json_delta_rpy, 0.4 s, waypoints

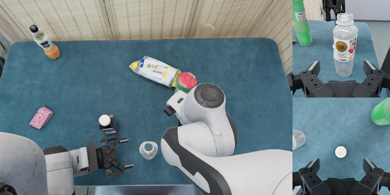R 388 -157 126, 1 2 -100, 69 -72 -1, 85. L 303 51 97, 22 -92 -34, -97 -23 0, 85. Camera 202 -26 875, 39 1 -92, 0 -100 -2

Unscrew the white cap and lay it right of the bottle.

{"right": {"position": {"x": -7.5, "y": -3.6, "z": 5.3}, "rotation": {"roll": -1.1, "pitch": 1.0, "yaw": -1.0}}, "left": {"position": {"x": -6.5, "y": 2.6, "z": 9.6}, "rotation": {"roll": -1.7, "pitch": -0.1, "yaw": -0.8}}}
